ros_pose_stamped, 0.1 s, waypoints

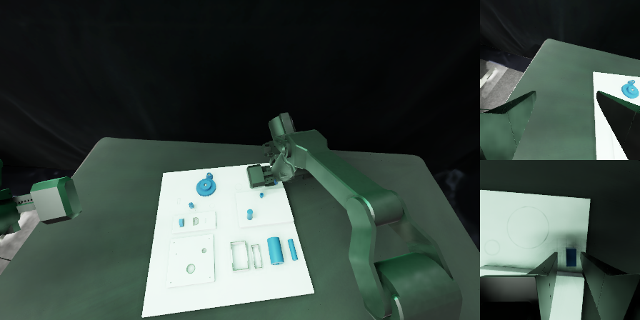R 508 -86 34, 30 9 -95, 29 -96 0, 29. L 294 355 240, 69 25 -68, 34 -94 0, 78. Camera 151 -14 558, 63 6 -78, 9 -100 -1
right_pose: {position: {x: 0.5084, y: -0.0858, z: 0.0336}, orientation: {x: -0.976, y: -0.145, z: -0.159, w: 0.024}}
right_gripper: {position: 0.0293}
left_pose: {position: {x: 0.2938, y: 0.3553, z: 0.2402}, orientation: {x: -0.903, y: -0.158, z: -0.394, w: 0.068}}
left_gripper: {position: 0.0775}

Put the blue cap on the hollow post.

right_pose: {position: {x: 0.5076, y: -0.0860, z: 0.0306}, orientation: {x: -0.976, y: -0.145, z: -0.160, w: 0.022}}
right_gripper: {position: 0.0000}
left_pose: {position: {x: 0.2939, y: 0.3559, z: 0.2399}, orientation: {x: -0.904, y: -0.155, z: -0.392, w: 0.069}}
left_gripper: {position: 0.0796}
